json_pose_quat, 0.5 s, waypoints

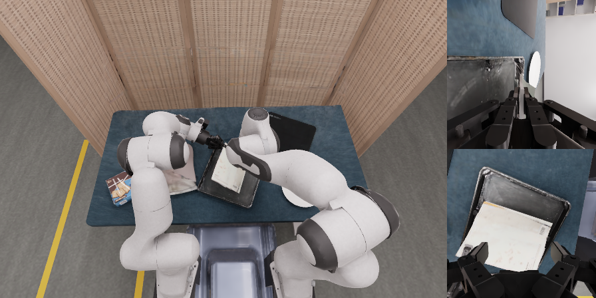R 407 -36 237, -1 9 -100, -100 -5 0, 85. L 539 51 115, -24 -89 -39, -9 -38 92, 6. Camera -126 28 1239, 50 2 -86, 3 -100 -1
{"right": {"position": [0.407, -0.036, 0.237], "rotation": [0.029, -0.725, 0.688, 0.032], "gripper": 0.085}, "left": {"position": [0.539, 0.051, 0.115], "rotation": [0.547, 0.827, -0.104, -0.077], "gripper": 0.006}}

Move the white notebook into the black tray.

{"right": {"rotation": [0.029, -0.724, 0.689, 0.031]}, "left": {"position": [0.526, 0.027, 0.071], "rotation": [0.534, 0.833, -0.126, -0.074], "gripper": 0.002}}
